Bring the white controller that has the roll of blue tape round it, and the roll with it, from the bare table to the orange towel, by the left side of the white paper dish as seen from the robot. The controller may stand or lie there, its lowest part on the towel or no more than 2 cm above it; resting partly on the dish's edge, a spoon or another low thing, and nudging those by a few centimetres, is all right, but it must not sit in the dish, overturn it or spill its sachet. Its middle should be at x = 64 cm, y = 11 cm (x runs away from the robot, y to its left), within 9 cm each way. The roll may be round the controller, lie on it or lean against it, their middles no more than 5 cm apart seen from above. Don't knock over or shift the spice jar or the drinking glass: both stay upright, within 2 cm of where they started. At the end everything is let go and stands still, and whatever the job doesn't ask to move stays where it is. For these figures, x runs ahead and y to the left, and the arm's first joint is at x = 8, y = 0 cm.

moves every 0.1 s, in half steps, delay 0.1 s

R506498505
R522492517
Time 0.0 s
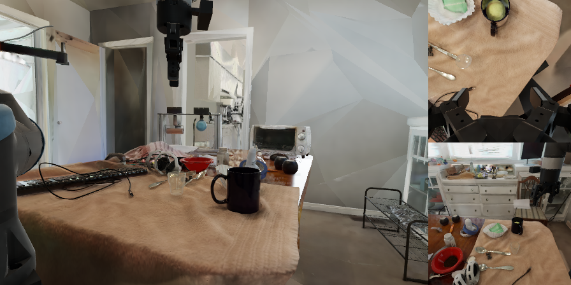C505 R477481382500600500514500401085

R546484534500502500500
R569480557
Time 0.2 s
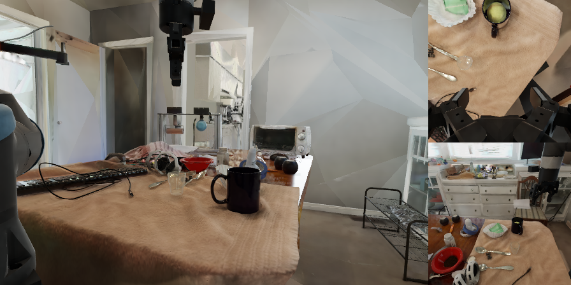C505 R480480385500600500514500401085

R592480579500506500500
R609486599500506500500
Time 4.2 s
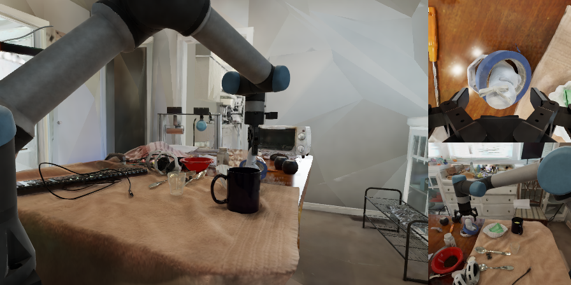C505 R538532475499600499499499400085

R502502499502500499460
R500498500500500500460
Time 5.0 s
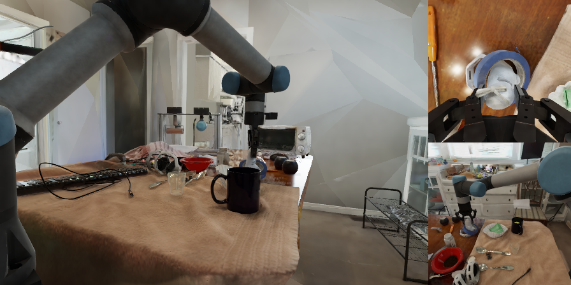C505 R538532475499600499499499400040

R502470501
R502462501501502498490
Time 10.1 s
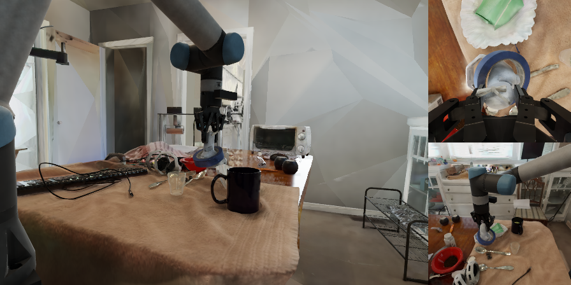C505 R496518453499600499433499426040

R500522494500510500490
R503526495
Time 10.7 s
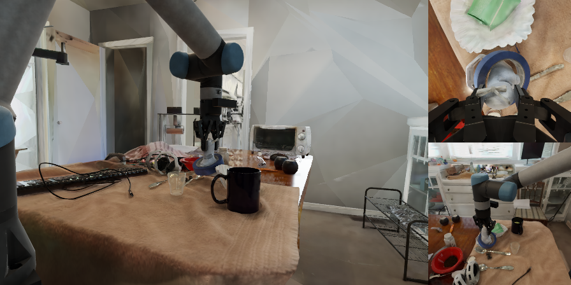C505 R496524451500600500429500430040

R505516494
R503512497
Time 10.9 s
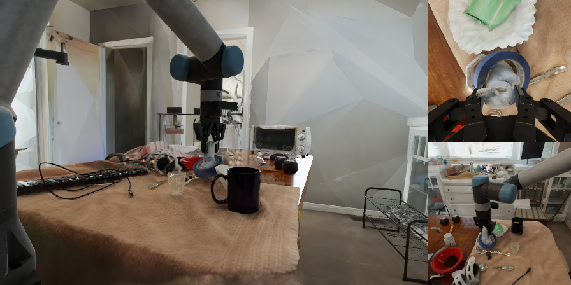C505 R497526451500600500429500430040

R502510499
R502510499
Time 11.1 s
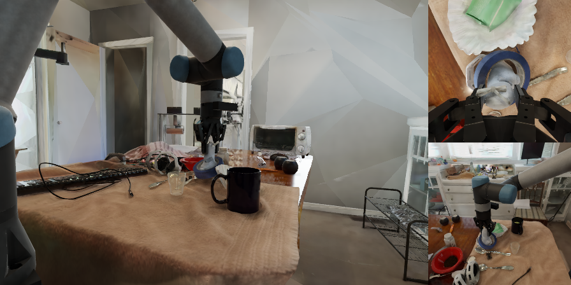C505 R497526451500600500429500430040

R501508498500500500528
R501506498500500500528
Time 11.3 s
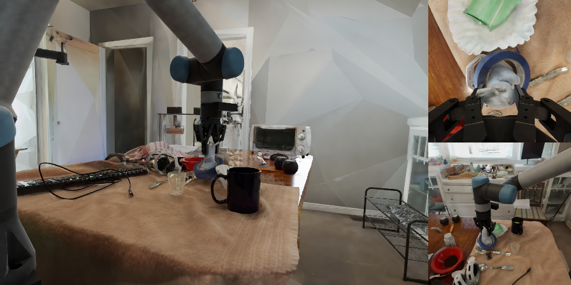C505 R497527451500600500429500430040

R501506498500500500528
R501504498498500501520
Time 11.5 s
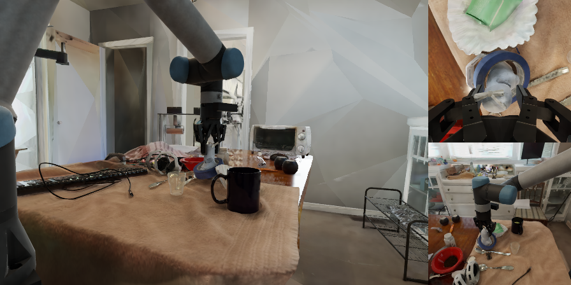C505 R497527451500600500429500430059

R501504498498500501508
hold
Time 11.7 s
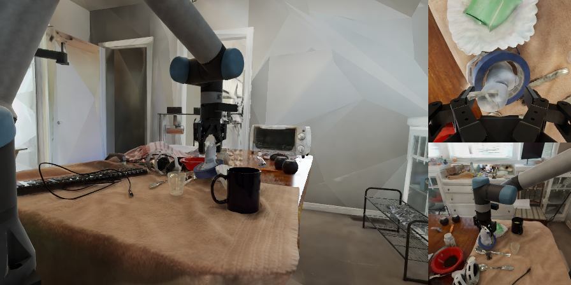C505 R497527451500600499429499430068

hold
hold
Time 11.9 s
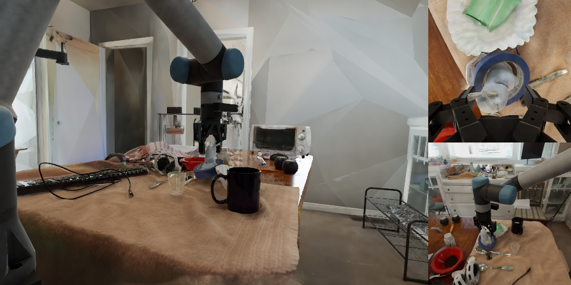C505 R497528451500600499429499430067

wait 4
R500488500500500500517
R500476500500500500517
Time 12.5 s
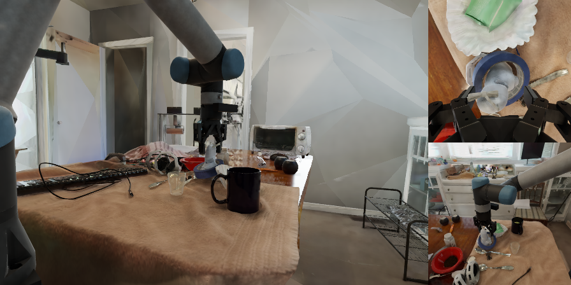C505 R497527451500600499429499430069

R501466502502500499516
R501462502
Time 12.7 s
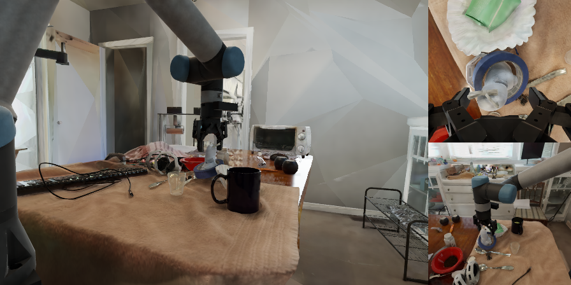C505 R497525451499600499429499430085

R501460502
R501458502
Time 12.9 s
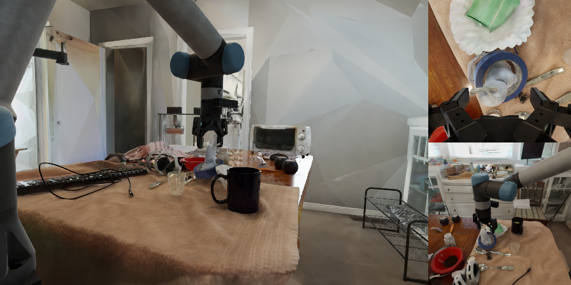C505 R497522451499600499429499430084

R501458502
R501458502
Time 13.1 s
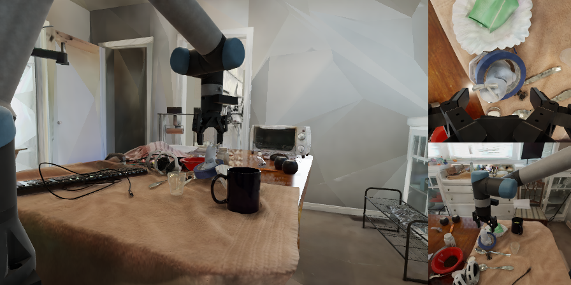C505 R497520451499600499429499430084

R501458502
R501458502
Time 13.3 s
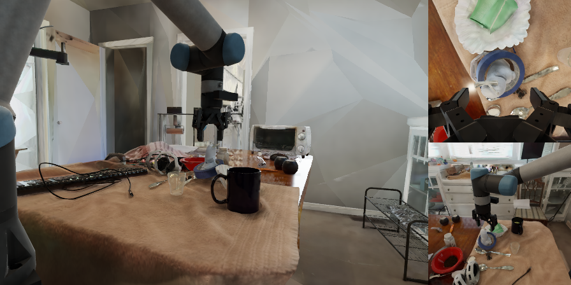C505 R497517451499600499429499430084

R501470502
R501482502
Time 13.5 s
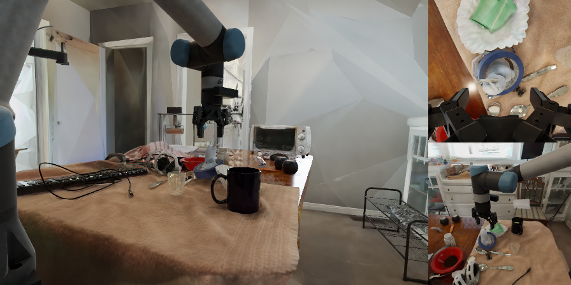C505 R497515451499600499429499430084

R501490502
R501490502
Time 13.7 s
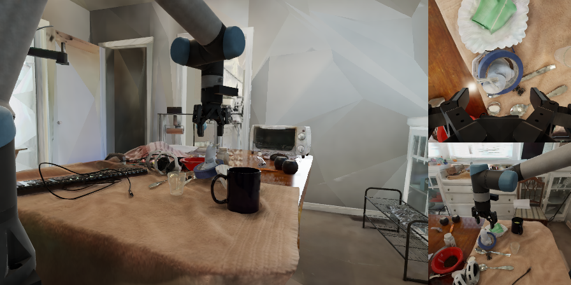C505 R497514451500600499429499430084

R500494500
hold
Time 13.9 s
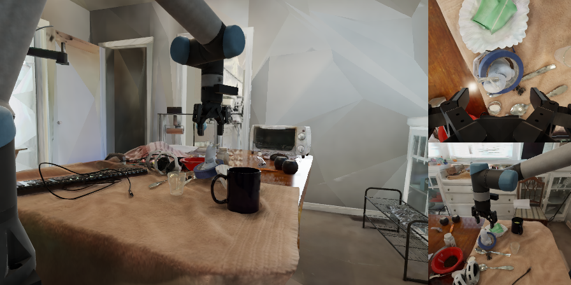C505 R497513451500600500429500430084

hold
hold
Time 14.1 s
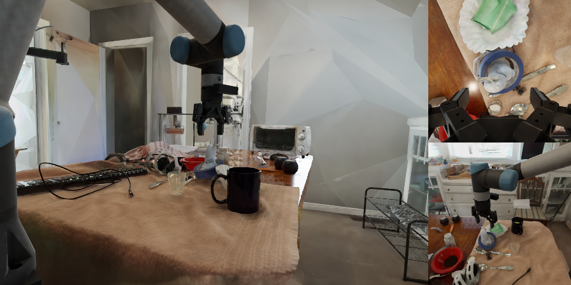C505 R497513451500600500429500430084

hold
hold
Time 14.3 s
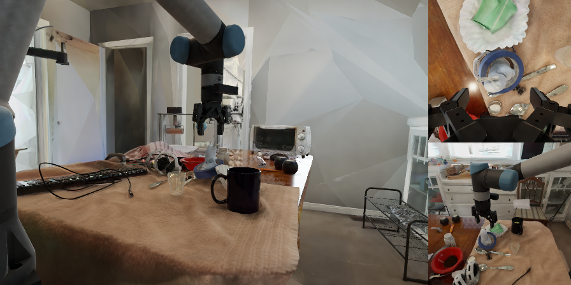C505 R497513451500600500429500430084

hold
hold
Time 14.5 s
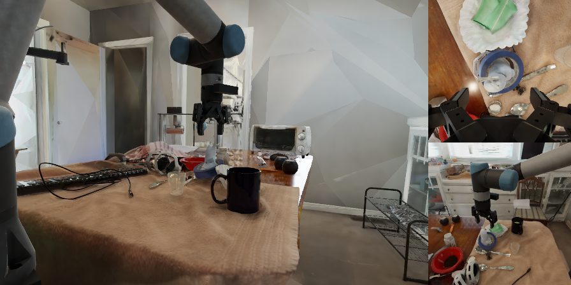C505 R497513451500600500429500430084

hold
hold
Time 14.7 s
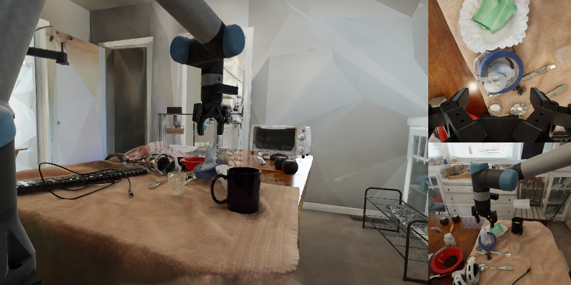C505 R497513451500600500429500430084

hold
hold
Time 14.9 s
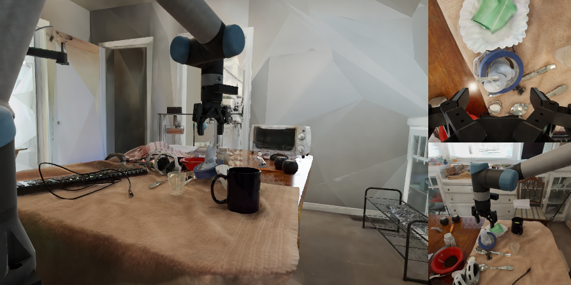C505 R497513451500600500429500430084

hold
hold
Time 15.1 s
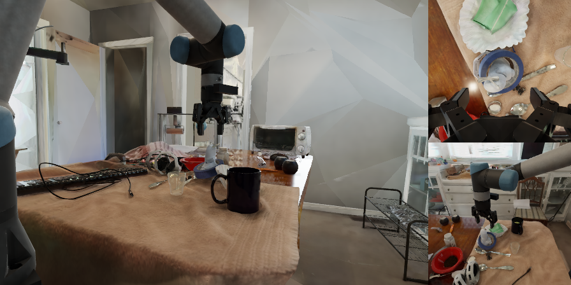C505 R497513451500600500429500430084

done
